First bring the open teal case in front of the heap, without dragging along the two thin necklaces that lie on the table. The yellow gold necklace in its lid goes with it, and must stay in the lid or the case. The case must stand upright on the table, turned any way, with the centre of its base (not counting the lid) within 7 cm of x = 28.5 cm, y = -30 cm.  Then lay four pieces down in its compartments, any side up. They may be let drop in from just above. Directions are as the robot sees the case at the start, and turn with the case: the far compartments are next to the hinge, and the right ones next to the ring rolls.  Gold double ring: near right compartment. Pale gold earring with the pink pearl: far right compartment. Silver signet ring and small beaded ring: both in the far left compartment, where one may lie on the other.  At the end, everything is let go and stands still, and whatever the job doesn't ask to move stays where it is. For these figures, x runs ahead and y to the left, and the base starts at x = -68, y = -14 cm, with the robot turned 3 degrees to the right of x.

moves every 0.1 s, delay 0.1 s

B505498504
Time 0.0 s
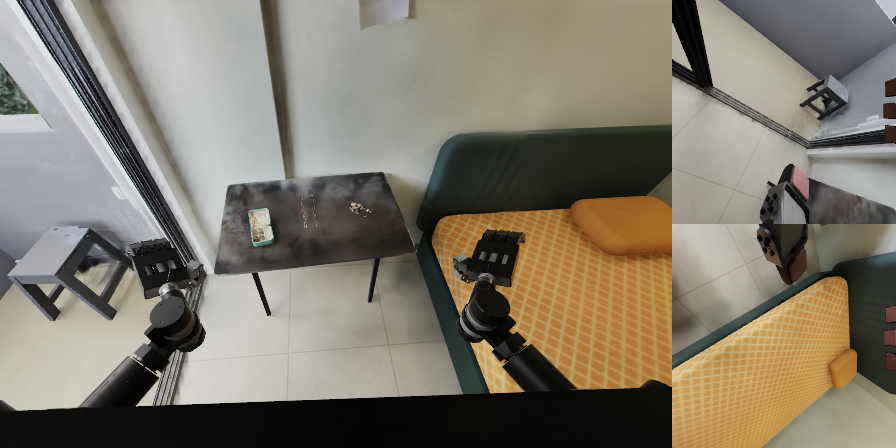C547 R620697383483562577598504519117e622653265 L374698373516562577599492486122e380653256 E500548

B509497506
B514495507
B518493509
B522492509
B519493507
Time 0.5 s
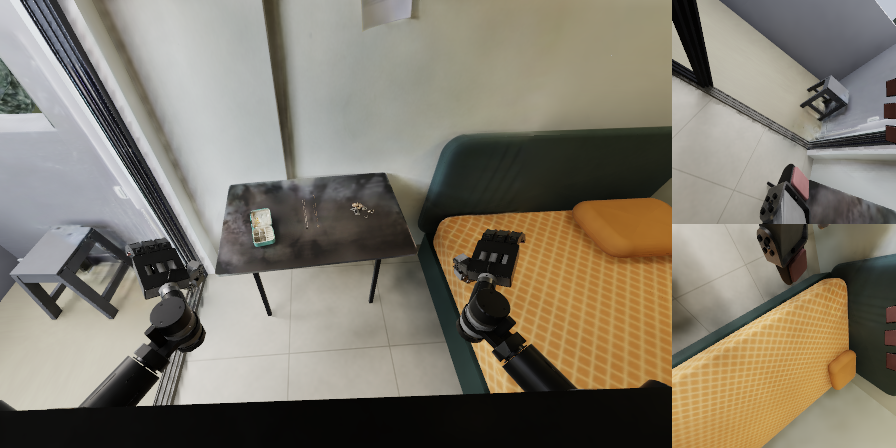C547 R620697384483562577598504519117e623653265 L374698373516562577599492486122e381653256 E500548

B520492508
B520492508
B522491509
B519492507
B520492508
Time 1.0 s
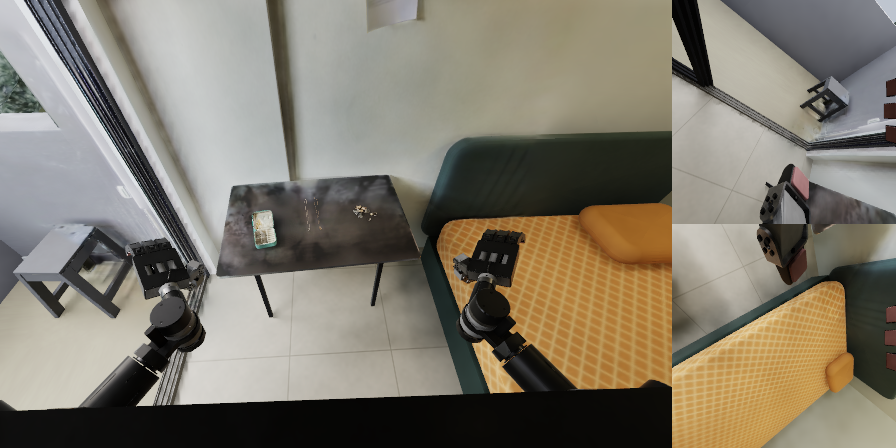C547 R621697385483562577598504518117e623653267 L375698377517562577599492485122e380653260 E500548

B521492509
B522492509
B520493507
B520492508
B521492508
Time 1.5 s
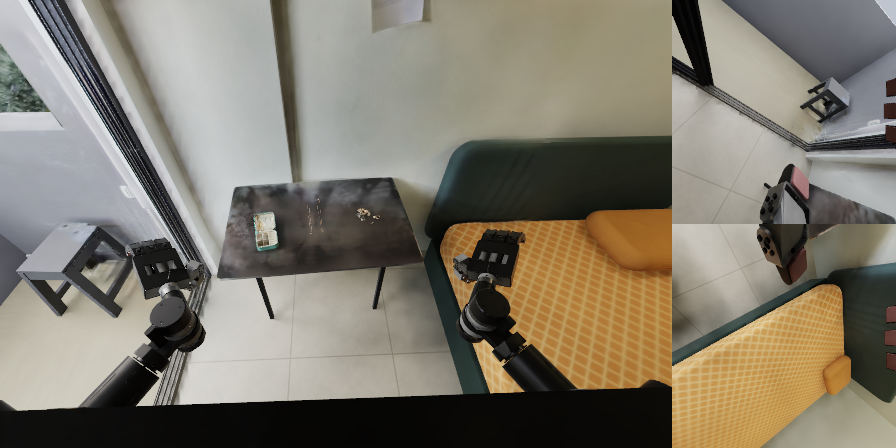C547 R617697387483562577598504519117e620653268 L372698377516562577599492486122e378653259 E500548

B522491509
B519493507
B520492508
B520492509
B522491509
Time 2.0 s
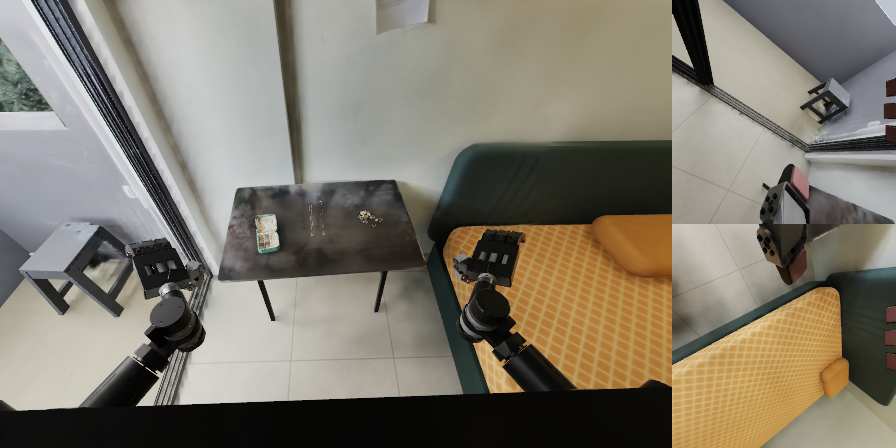C547 R620697381483562577598504519117e623653263 L375699371516562577599492486122e381653254 E500548

B519492507
B520492508
B521492508
B522491509
B519492507
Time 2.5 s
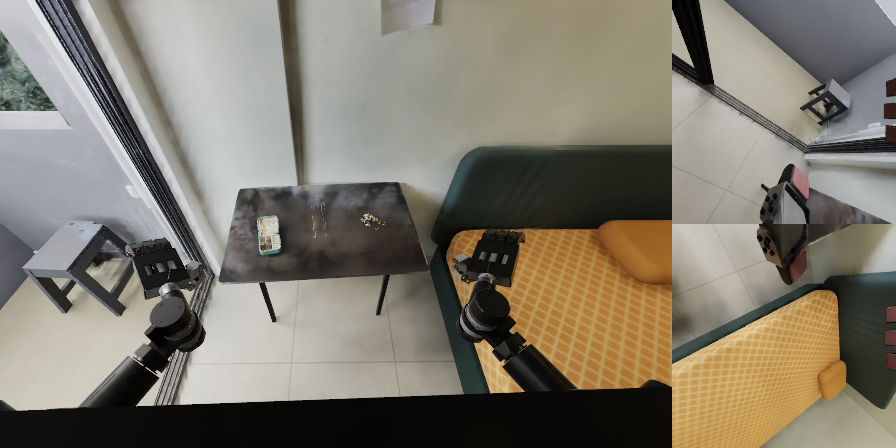C546 R622692382483562577598504518117e624648263 L376693373517562577599492485122e382648256 E500548

B520492508
B521492509
B522491509
B520492507
B521492508
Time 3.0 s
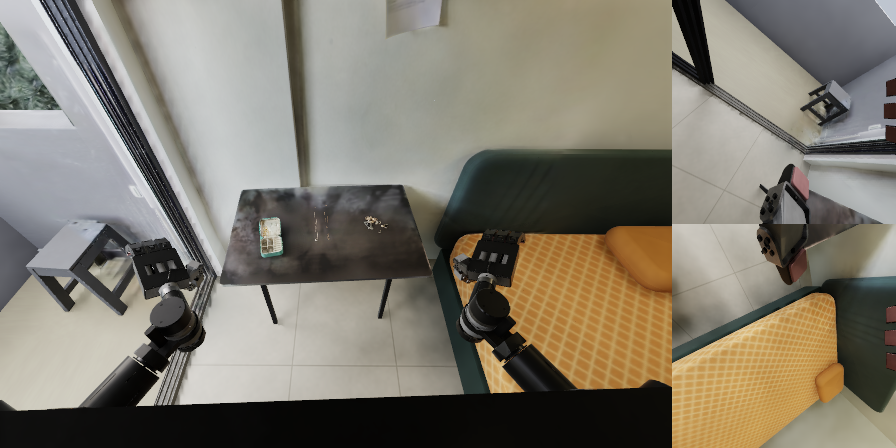C547 R618698381484562577598504517117e619654262 L373699375517562577598492484122e377654257 E500548

B521492508
B522491509
B519492507
B520492508
B520492509
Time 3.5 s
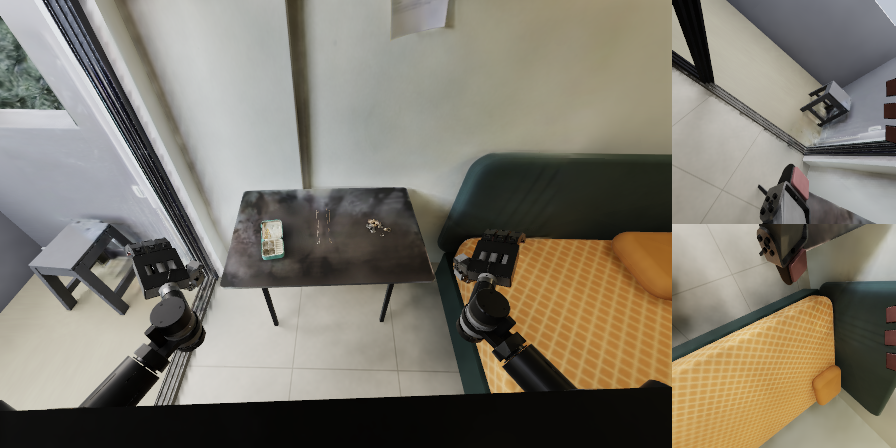C546 R618696382483562577598504518117e620652264 L372697374517562577599492485122e378652256 E500548

B522491509
B519492507
B520492508
B520492508
B521491509
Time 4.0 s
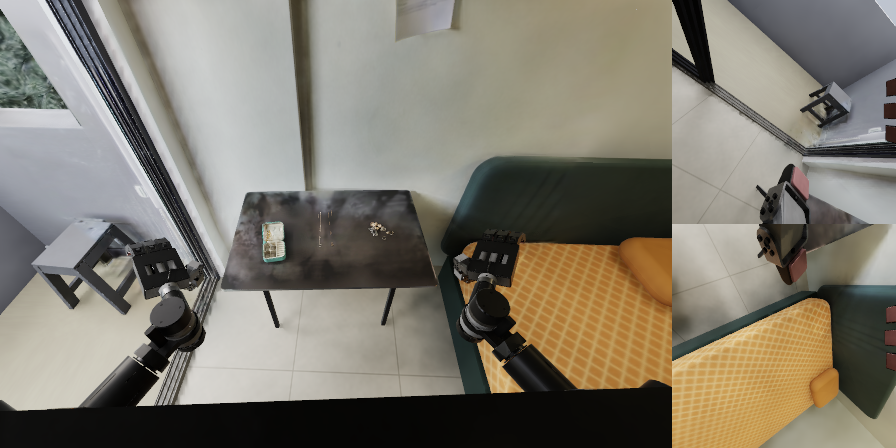C547 R617697381483562577598504518117e620653263 L372698372517562577599492485122e378653255 E500548

B518492507
B519492508
B520491508
B522491509
B519492507
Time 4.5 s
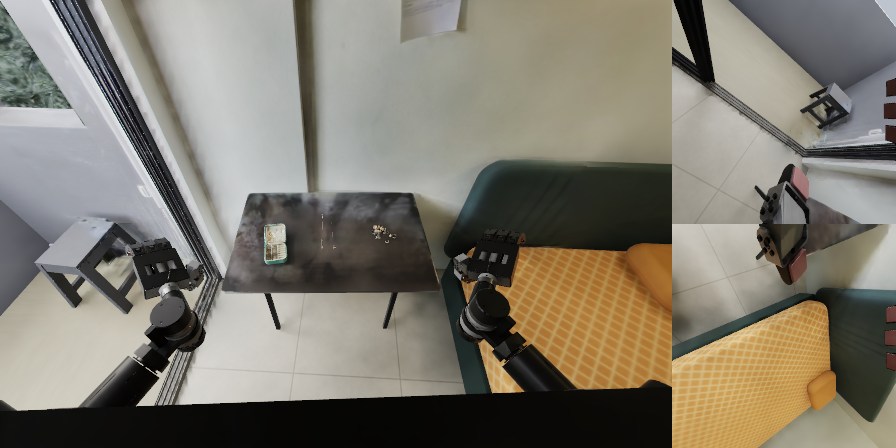C547 R617701377483562577598504518117e619657258 L372702369517562577599492485122e377657251 E500548

B520492508
B520492508
B522491509
B519492507
B520491508
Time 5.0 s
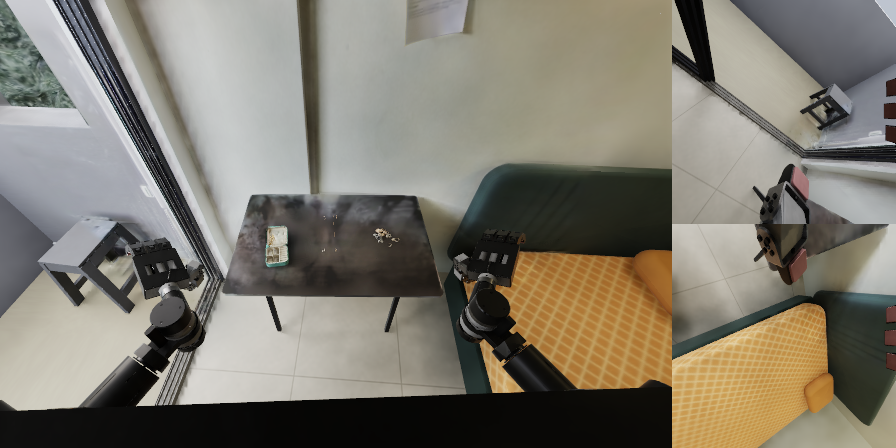C546 R619695381484562577598504517117e619651263 L373696375517562577598492484122e377651258 E500548

B520491508
B522491509
B519492507
B520491508
B520491509
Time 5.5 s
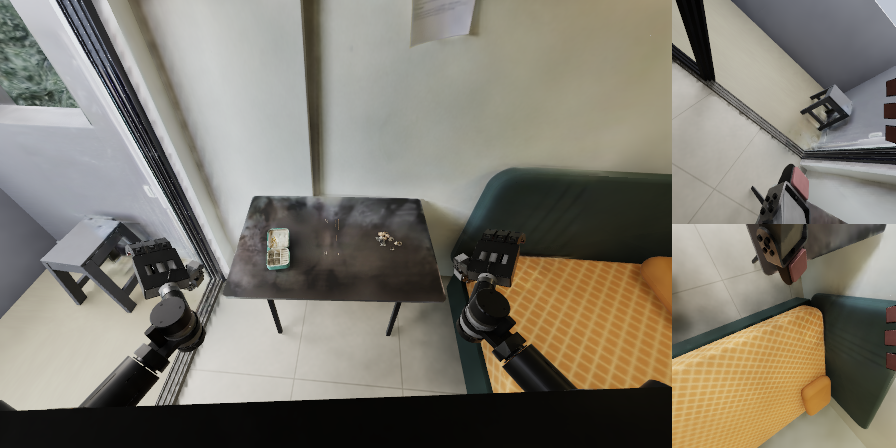C547 R619696384482562577598504519117e622652265 L373697373516562577599492486122e380652256 E500548

B521491509
B519492507
B520491507
B520491508
B522490509
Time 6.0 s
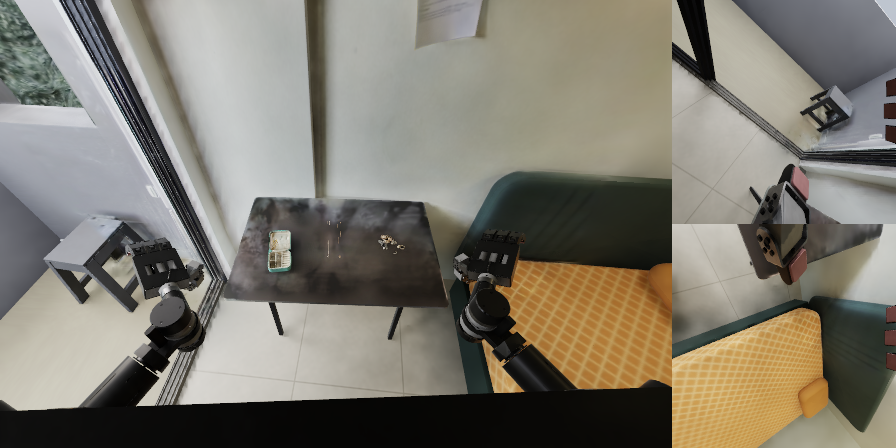C547 R619698384482562577598504519117e622655265 L373700373516562577599492486122e380654256 E500548

B519492507
B519491508
B520491509
B521491509
B518492507
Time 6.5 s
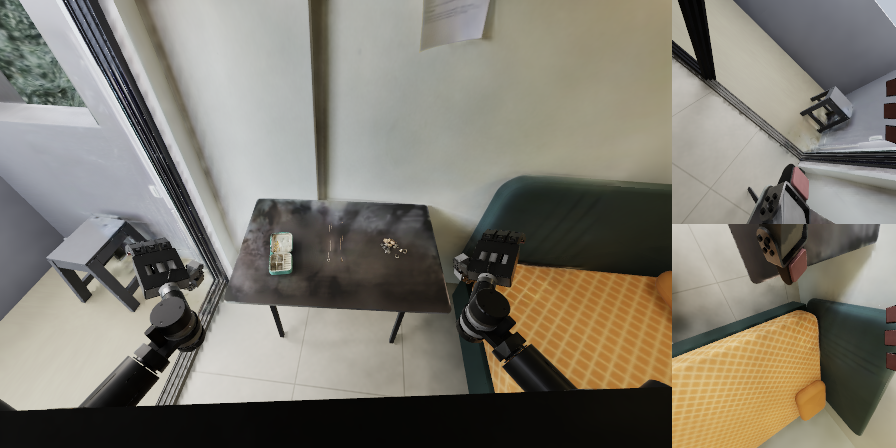C546 R618696384483562577598504518117e620652266 L372697376517562577599492485122e378652259 E500548

B519491508
B520491508
B521490509
B519491507
B519491508
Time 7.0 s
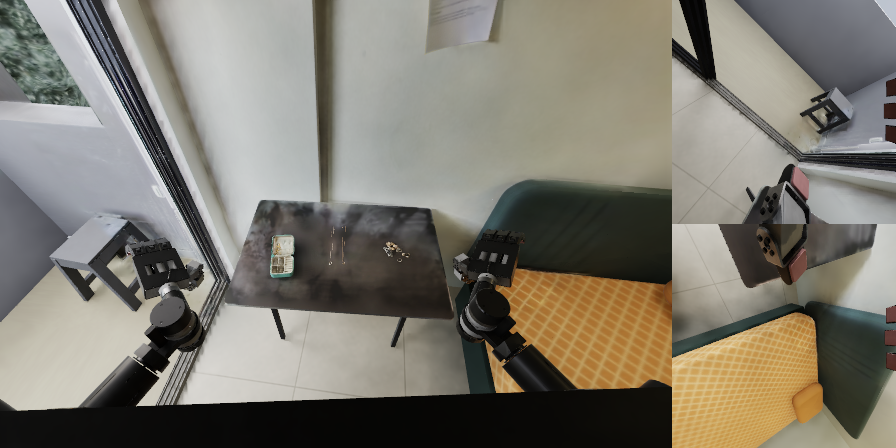C547 R619698382483562577598504518117e622654263 L374700373517562577599492485122e380654256 E500548

B520491509
B521491509
B518492507
B519492507
B520491508
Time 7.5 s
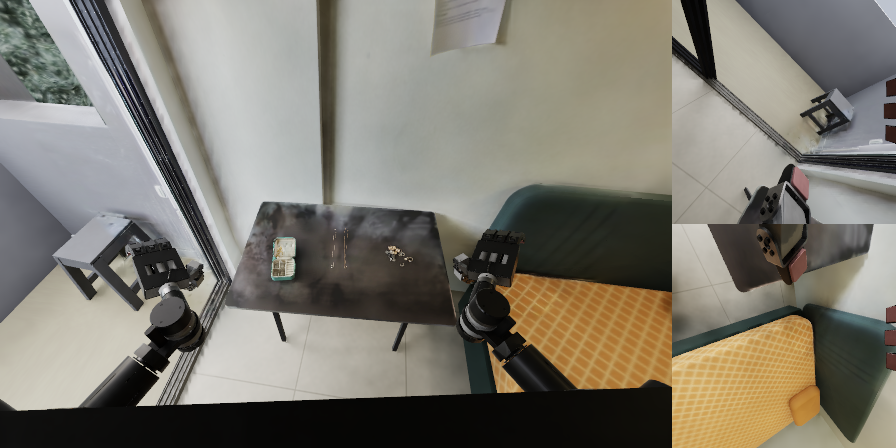C546 R620694384483562577598504518117e622650266 L375695375517562577599492486122e380650258 E500548

B521491509
B518492507
B519491508
B520491509
B521490509
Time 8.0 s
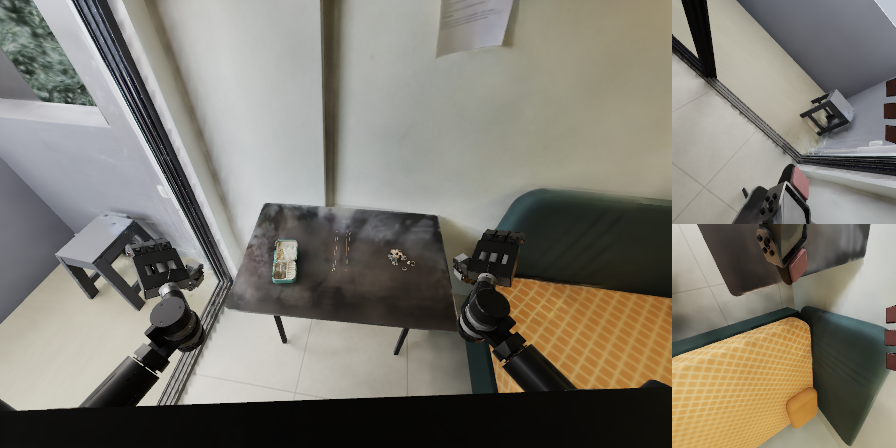C547 R619696384484562577598504517117e620652265 L373697377517562577598492485122e378652259 E500548

B519491507
B519491508
B520491508
B521490509
B518491507
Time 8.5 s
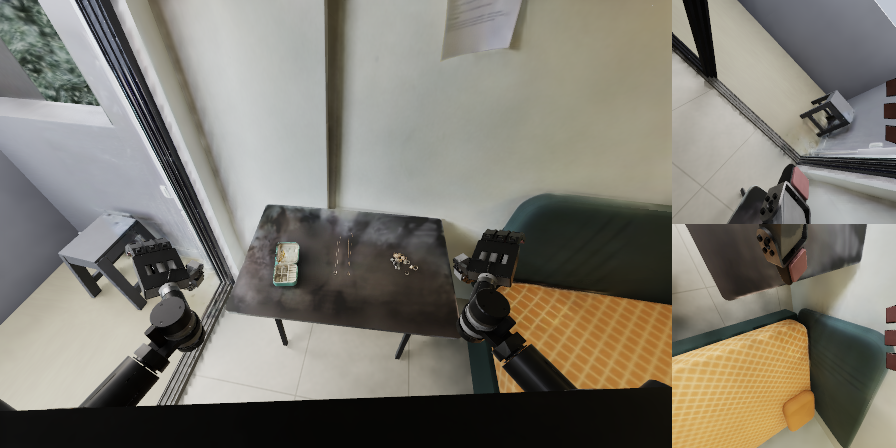C546 R620695384483562577598504518117e622651265 L375696376517562577599492485122e380651258 E500548

B519491508
B519491508
B521491509
B518492507
B519491508
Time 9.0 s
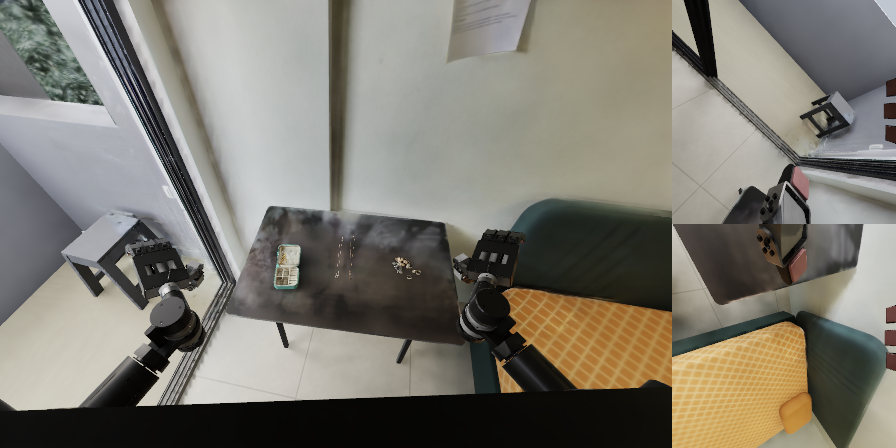C547 R623696385483562577598504518117e625652266 L377698377517562577599492485122e383652259 E500548

B520491509
B521490509
B518491507
B519491507
B520491508
